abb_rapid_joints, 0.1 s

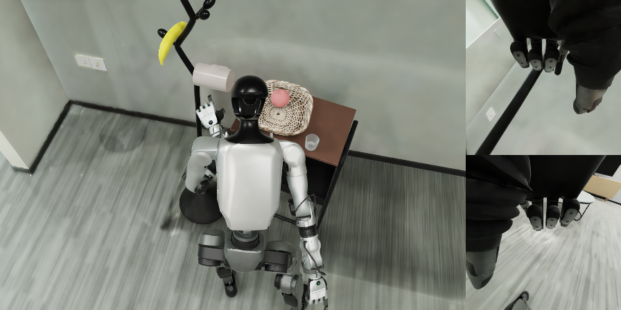R joints 5 -12 -12 88 63 4 0, -360 -225 568, 18 -5 -98, 98 3 18, 91, tips -27 -51 133, -35 -166 122, -3 -86 83, 11 -91 81, 23 -97 75. L joints -41 9 -41 -37 75 68 25, 283 93 869, 87 -39 -28, 48 65 59, 61, tips -2 65 139, -3 143 138, 9 90 84, 21 92 80, 32 98 73. Camera -760 99 2098, 55 -4 -83, -7 -100 0
T_ROB_R: MoveAbsJ [5.0,-12.2,-12.4,88.0,63.3,3.8,0.1], vmax, fine, tool0;
T_ROB_R: g_MoveTo 91.0;
T_ROB_R: Set_thumb [-26.6,-50.8,132.6];
T_ROB_R: Set_index [-34.7,-166.0,122.2];
T_ROB_R: Set_middle [-2.7,-85.9,83.4];
T_ROB_R: Set_ring [10.5,-90.5,81.4];
T_ROB_R: Set_little [23.0,-97.3,75.2];
T_ROB_L: MoveAbsJ [-41.2,9.3,-41.3,-36.6,75.0,68.3,25.3], vmax, fine, tool0;
T_ROB_L: g_MoveTo 61.1;
T_ROB_L: Set_thumb [-1.5,64.8,138.5];
T_ROB_L: Set_index [-2.9,142.9,138.4];
T_ROB_L: Set_middle [8.6,90.0,84.1];
T_ROB_L: Set_ring [21.3,92.3,80.4];
T_ROB_L: Set_little [31.6,98.3,72.7];

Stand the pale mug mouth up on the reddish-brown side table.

T_ROB_L: MoveAbsJ [-39.3,10.6,-41.9,-39.7,77.6,68.8,26.1], vmax, fine, tool0;
T_ROB_L: g_MoveTo 59.4;
T_ROB_L: Set_thumb [-1.5,64.9,138.5];
T_ROB_L: Set_index [-2.9,143.0,138.3];
